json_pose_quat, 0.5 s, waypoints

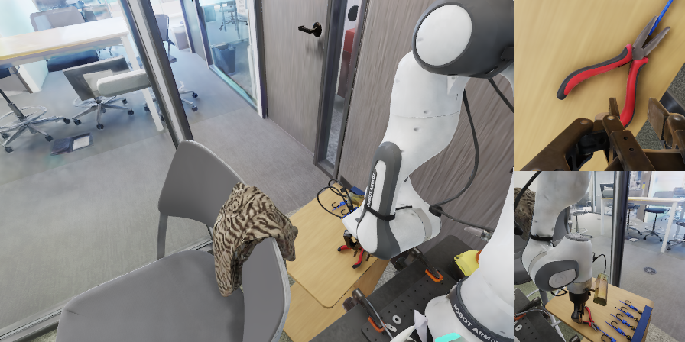R 273 -21 63, -1 5 -100, -86 -52 -2, 34. Camera 70 435 840, 65 -35 -67, -54 -83 -9
{"arm": {"position": [0.273, -0.021, 0.063], "rotation": [0.018, -0.870, 0.492, 0.016], "gripper": 0.034}}

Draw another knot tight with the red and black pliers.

{"arm": {"position": [0.277, -0.027, 0.044], "rotation": [0.022, -0.881, 0.473, 0.009]}}
